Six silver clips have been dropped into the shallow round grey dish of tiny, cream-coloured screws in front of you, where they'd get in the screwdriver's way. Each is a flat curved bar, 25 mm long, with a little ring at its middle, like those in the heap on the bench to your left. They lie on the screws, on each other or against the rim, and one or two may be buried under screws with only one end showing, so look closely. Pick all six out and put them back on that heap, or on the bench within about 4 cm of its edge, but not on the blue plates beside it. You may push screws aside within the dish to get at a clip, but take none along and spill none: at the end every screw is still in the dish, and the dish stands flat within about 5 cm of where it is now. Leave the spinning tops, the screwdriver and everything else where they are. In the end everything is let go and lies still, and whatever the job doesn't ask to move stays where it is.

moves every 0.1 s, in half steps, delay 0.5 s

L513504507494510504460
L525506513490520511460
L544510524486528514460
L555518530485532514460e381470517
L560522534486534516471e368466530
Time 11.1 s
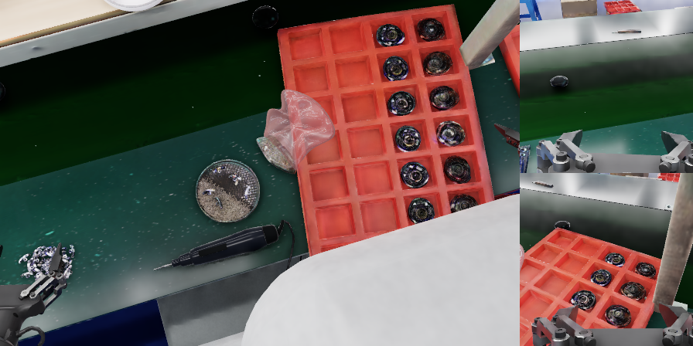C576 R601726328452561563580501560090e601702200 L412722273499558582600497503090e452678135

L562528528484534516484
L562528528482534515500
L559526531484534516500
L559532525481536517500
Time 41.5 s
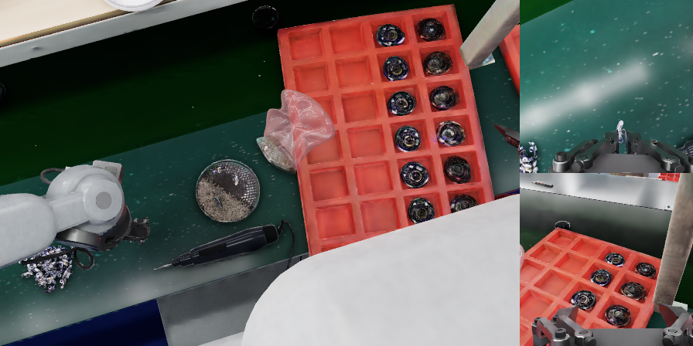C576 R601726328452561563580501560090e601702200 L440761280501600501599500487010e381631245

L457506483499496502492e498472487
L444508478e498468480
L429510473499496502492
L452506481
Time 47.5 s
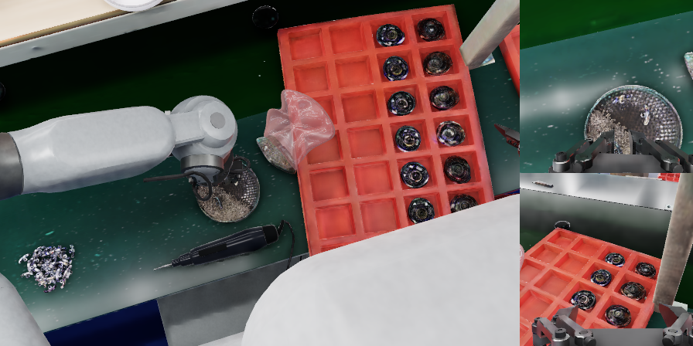C576 R601726328452561563580501560090e601702200 L480763305500600500600500508018e409642279

L513504505e498542489
L515506501
L511504504
L507504505
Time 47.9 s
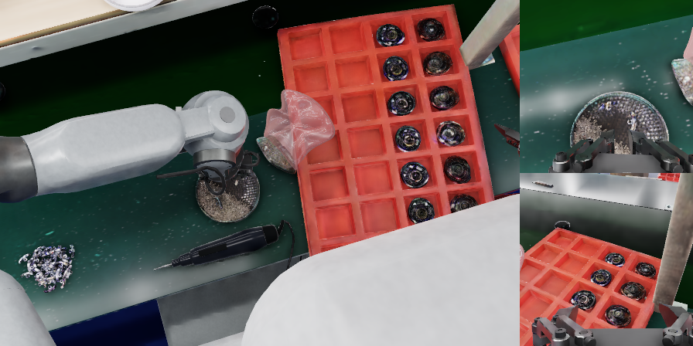C576 R601726328452561563580501560090e601702200 L483764308500600500600500509018e410649278

L506502502e499526491
Le497524490
L503500497
hold
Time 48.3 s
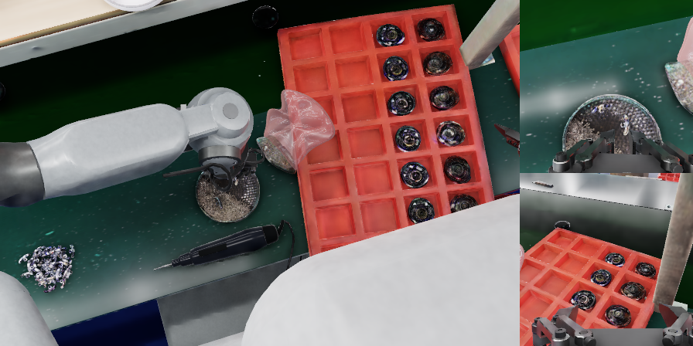C576 R601726328452561563580501560090e601702200 L485765308501600500600499509018e410654277

hold
hold
hold
hold
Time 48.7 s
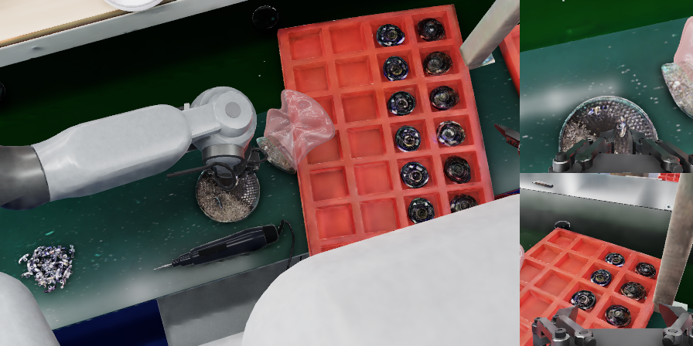C576 R601726328452561563580501560090e601702200 L486765309501600500600499509018e410657277

L501514498
L501526498
L501526498
L499520497e501528490
L500512500e500528489
L501508498
L501502503502498501483
L499500502502498501483
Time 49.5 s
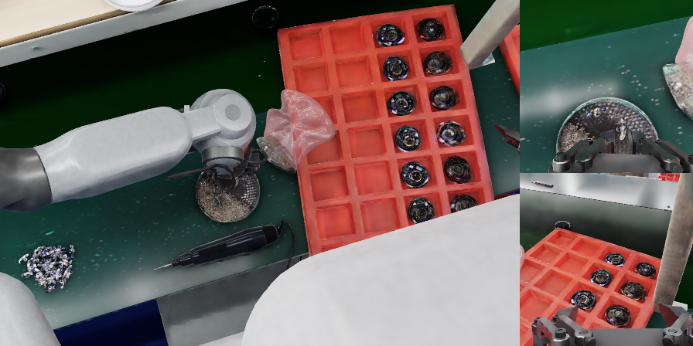C576 R601726328452561563580501560090e601702200 L486769309501600500600499509018e410659276

L500500500500500500491
L500500500500500500492
L500500500500500500492
hold
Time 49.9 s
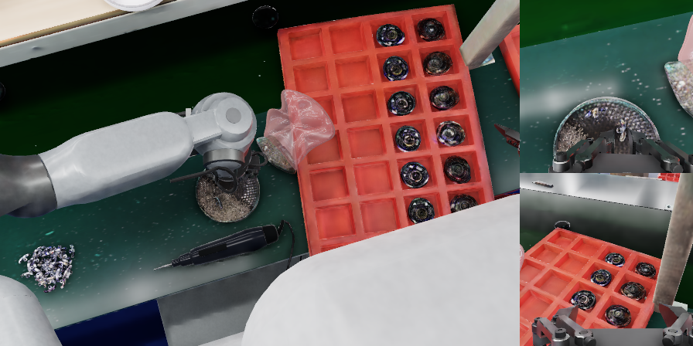C576 R601726328452561563580501560090e601702200 L486770309501600500600499510010e411662275

L500492500
L500486500
L501470503
L501458504
L501472504
L499490502e496504494
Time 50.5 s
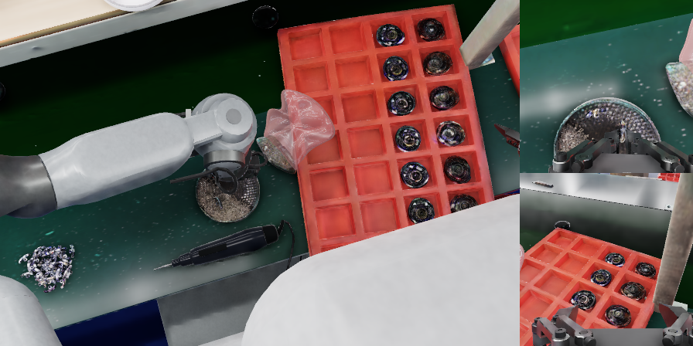C576 R601726328452561563580501560090e601702200 L486770308501600500600499510010e410661275

Le498508495
hold
hold
hold
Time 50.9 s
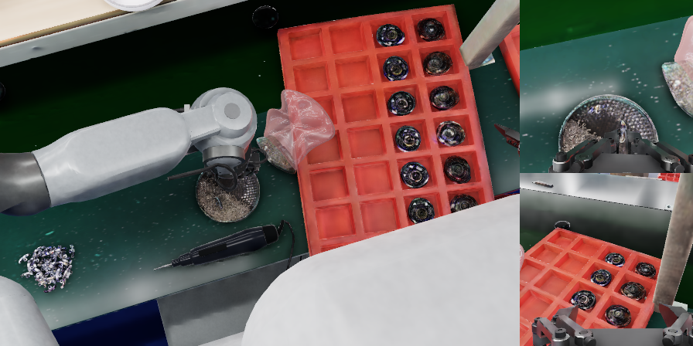C576 R601726328452561563580501560090e601702200 L486765309501600500600499510010e409660275

L484494492
L467490484500498500491
L449488478500496500491
L440488472500496500491
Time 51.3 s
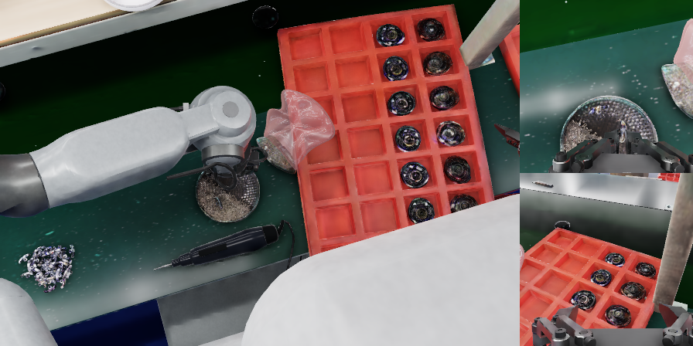C576 R601726328452561563580501560090e601702200 L486764309501600501600499510010e408660274

L444490472
L446492472500498500491
L441494469500496500491
L433496468
L462496480
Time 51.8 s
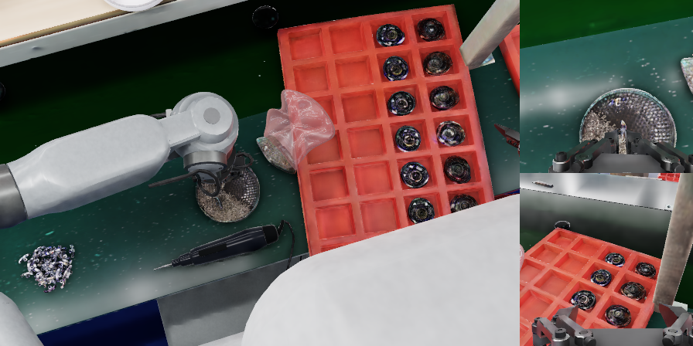C576 R601726328452561563580501560090e601702200 L477762304501600500599499512010e401658268

L461498480500498500491
L448498473500496500491
L429500466
L461498480
